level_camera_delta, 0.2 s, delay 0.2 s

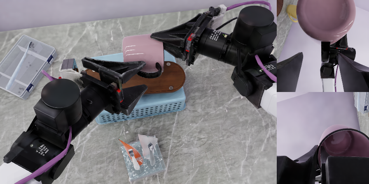R 44 436 314, -86 15 49, 2 96 -26, 6. L 0 458 227, 58 27 77, -6 -93 37, 66. Camera 743, 0 92 39, 100 0 0

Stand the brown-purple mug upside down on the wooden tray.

R500500500500500500494 L505497511501499499501
